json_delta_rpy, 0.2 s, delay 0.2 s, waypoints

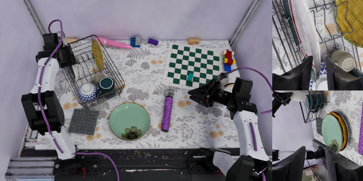R 261 -210 220, 59 73 -35, -13 -35 -93, 36. L 474 348 170, 68 -9 -73, 16 -95 26, 22. Camera -161 46 979, 50 -1 -87, -1 -100 1

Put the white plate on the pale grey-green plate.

{"right": {"position": {"x": 0.2, "y": 0.6, "z": 0.1}, "rotation": {"roll": -0.2, "pitch": 0.0, "yaw": 0.2}, "grip": 0.42}, "left": {"position": {"x": 0.3, "y": -0.2, "z": -0.4}, "rotation": {"roll": 0.3, "pitch": -0.4, "yaw": -0.6}, "grip": 0.00}}
